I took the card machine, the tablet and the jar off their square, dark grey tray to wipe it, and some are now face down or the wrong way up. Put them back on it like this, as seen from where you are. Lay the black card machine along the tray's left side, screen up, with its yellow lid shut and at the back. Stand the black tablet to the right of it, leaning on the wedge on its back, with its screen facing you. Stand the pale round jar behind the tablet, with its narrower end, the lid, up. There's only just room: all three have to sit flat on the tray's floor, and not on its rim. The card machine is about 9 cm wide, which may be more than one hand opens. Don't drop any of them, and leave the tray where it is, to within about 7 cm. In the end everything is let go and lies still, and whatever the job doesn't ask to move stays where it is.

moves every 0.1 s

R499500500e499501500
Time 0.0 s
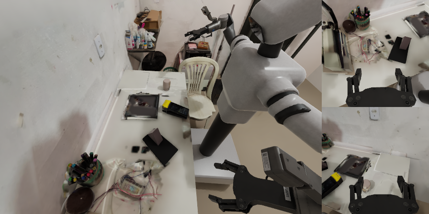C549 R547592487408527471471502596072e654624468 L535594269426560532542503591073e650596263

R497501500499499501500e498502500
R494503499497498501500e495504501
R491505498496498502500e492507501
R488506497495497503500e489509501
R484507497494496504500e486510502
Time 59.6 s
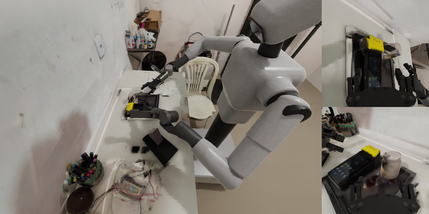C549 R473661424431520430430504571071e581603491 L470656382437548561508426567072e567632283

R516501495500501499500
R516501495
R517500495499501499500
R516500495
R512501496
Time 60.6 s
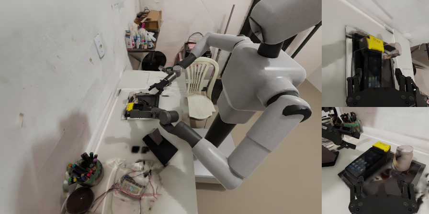C549 R487660420429521433433507574071e590599496 L470656382437548561508426567072e567632283

R516500496500501499500
R516500496
R512501496
R512501496
R514500496499501499500
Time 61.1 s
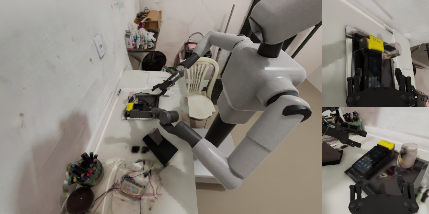C549 R493659419428521434434508574071e594597498 L470656382437548561508426567072e567632283

R516500495
R516500495500501499500
R516500496
R516500495499501499500
R515500496
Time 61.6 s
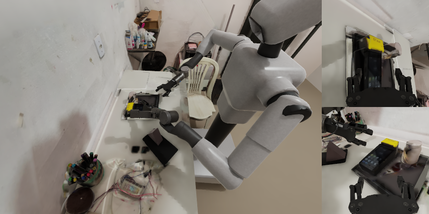C549 R500659417427522435435509576071e598595499 L470656382437548561508426567072e567632283

R512501496500501499500
R512501497
R514500496499501498500
R516501496
R516500495
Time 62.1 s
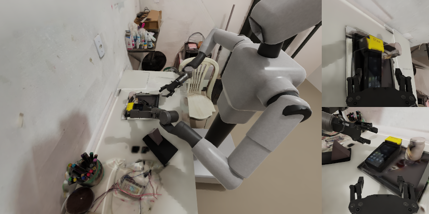C549 R506658415426522436437511577071e601594500 L470656382437548561508426567072e567632283

R516500495500501499500
R516500496
R515500495
R512501497499501499500
R511500497
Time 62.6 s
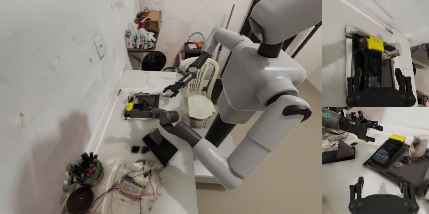C549 R513658413425523437438511578071e603592501 L470656382437548561508426567072e567632283

R511500497
R510500497500501499500
R509500498
R509501497
R508501498
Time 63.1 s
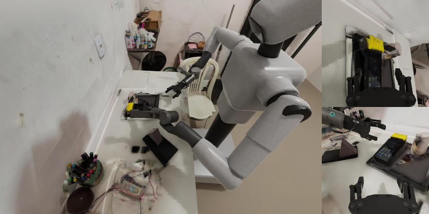C549 R517658412425523438439512578071e605591501 L470656382437548561508426567072e567632283

R508501498
R507500499499501499500
R506501498
R506500498
R505501499
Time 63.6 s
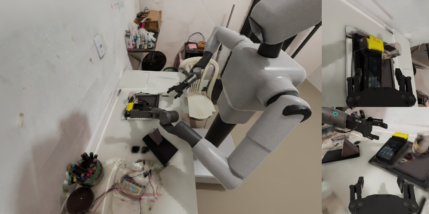C549 R519658411425523439440513579071e606591501 L470656382437548561508426567072e567632283

R505501499
R504501499
R504500499
R504500499
R505500499
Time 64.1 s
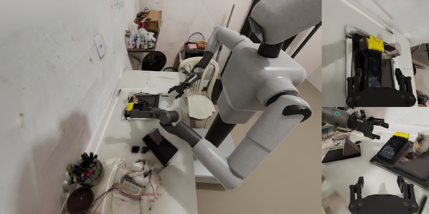C549 R521657411425523439440513579071e607590501 L470656382437548561508426567072e567632283

R505501499
R504501499500501499500
R504501499
R505500499
R504501500
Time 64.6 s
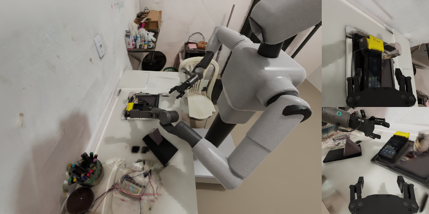C549 R523657411424524439440513579071e607590501 L470656382437548561508426567072e567632283

R503501499
R502501499
R502501500
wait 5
L500499500500500501500e502501500
L498495497501499504500e506504499
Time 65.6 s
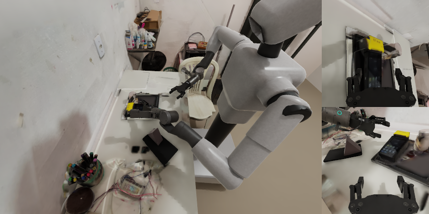C549 R523657410424524439441513579071e608590501 L470656382436547561509426567072e568632283

L497489494503499507500e512507498
L496485489504499510500e518510497
L495482482505498513500e524512496
L497481477504498516500e529513495
L500480471502498517500e534513495
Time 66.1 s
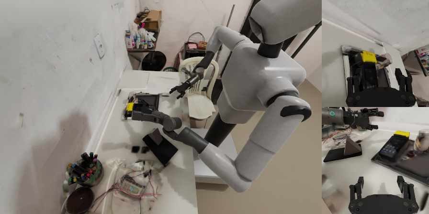C549 R523658410424524439441513579072e608590501 L467646374426527562526426563072e578637281

L505480466500498518500e538512494
L510482462498498520500e542510493
L516487460494499520500e544508493
L522492460491501519500e546505493
L527496462488502517500e546502493
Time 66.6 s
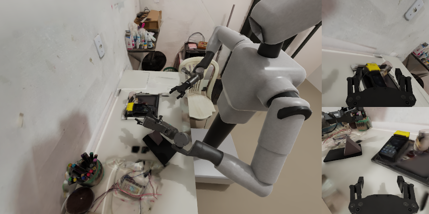C549 R523658410424524439441513579072e608590501 L475637356421505562550447568072e598641278

L530504464484502515500e545498493
L534509468482504513500e543495493
L535515471481505510500e541493494
L535519474481506508500e537491494
L534521477482506505500e533490495
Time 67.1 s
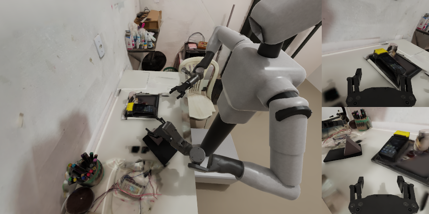C549 R523658410424524439441513579072e608590501 L492642343427510567565483574072e617638275

L530522480483506503500e528489495
L525520484485505502500e522490496
L519515487489504501500e517492497
L512509492493502500500e511495499
L505504496e505498499
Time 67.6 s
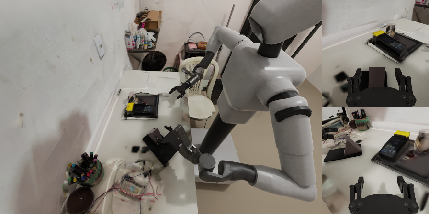C549 R523658410424524439441513579072e608590501 L501650337431522569571499571072e626635274

L502501499
hold
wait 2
L499506502
L497511504501500500500
L495514505
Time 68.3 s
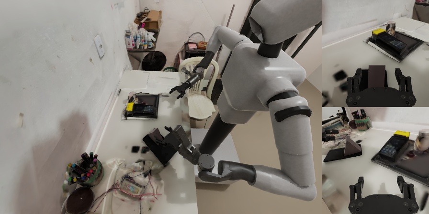C549 R523658410424524439441513579072e608590501 L501652338431522569571500571072e625635275

L495513504
L496513505
L495513506501501500500
L495514506
L495513505
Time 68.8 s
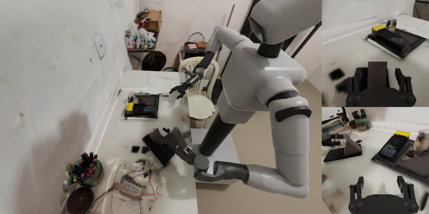C549 R523658410424524439441513579072e608590501 L499659339431522570571499570072e623638277

L495512506502500500500
L493511507
L493511508
L492510509
L492509510
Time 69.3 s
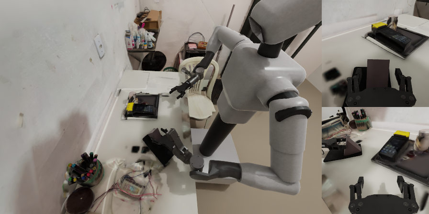C549 R523658410424524439441513579072e608590501 L496665343432521570571498570072e619640279

L493507509
L496503505500500500460
L498501502500500500460
L499500501500500500460
L500500501500500500460
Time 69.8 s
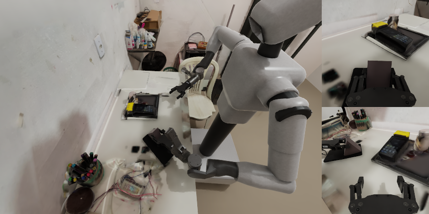C549 R523658410424524439441513579072e608590501 L494666344431521570571498570047e618641280

L500500501500500500460
L500500501500500500460
L500494501
L500488501
L500483501
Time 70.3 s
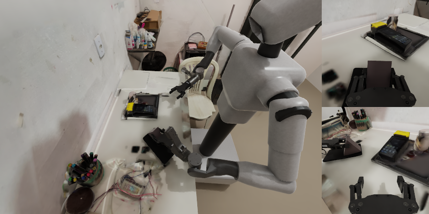C549 R523658410424524439441513579072e608590501 L494664345432522570571497570047e618641280

L499481499
L499487499
L499488503500500502490
L499487507499501503490
L500484510498502504490
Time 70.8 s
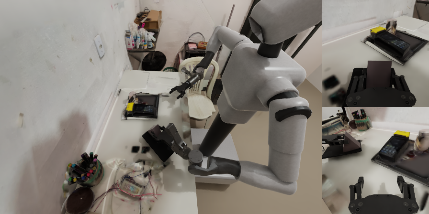C549 R523658410424524439441513579072e608590501 L494659346432521570571500570047e618641279

L500484511498501503490
L500484510498501503490
L500487508499501503490
L499489510498501504490
L499491513497502504490
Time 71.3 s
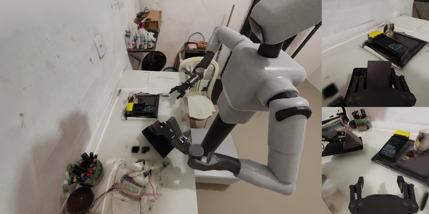C549 R523658410424524439441513579072e608590501 L494655351432522570572506569047e616641279

L500489516497502504490
L500489515497501505490
L500489515498502505490
L500489516498502504490
L499488516498502505490
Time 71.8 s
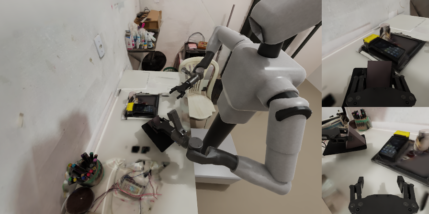C549 R523658410424524439441513579072e608590501 L494652357432522570574514566047e614642280

L500488516498502505490
L500491510499501503490
L500491510499501503490
L500491512498501504490
L500489516498502504490
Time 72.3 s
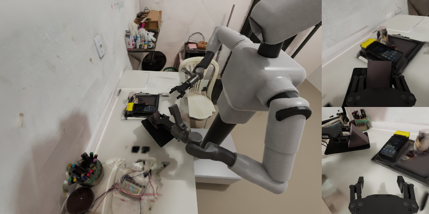C549 R523658410424524439441513579072e608590501 L494650363433522571574521564047e611643281

L500488516498502504490
L500488516498502505490
L500489516498502505490
L500489516497501504490
L500488515497501504490
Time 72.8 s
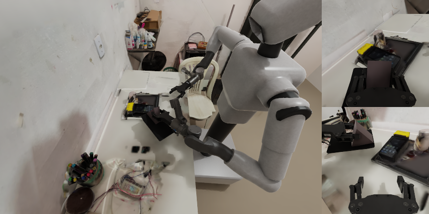C549 R523658410424524439441513579072e608590501 L494647370433523571574529561047e608644282

L500487516498502505490
L500489515498502505490
L500490516498502504490
L500489516498502504490
L500488516498502505490
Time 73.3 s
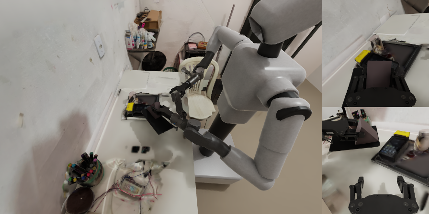C549 R523658410424524439441513579072e608590501 L494645377434523572574536557047e603645284

L500488515498501505490
L500489515497501504490
L501489515498502504490
L500490511499502503490
L500491510499501503490
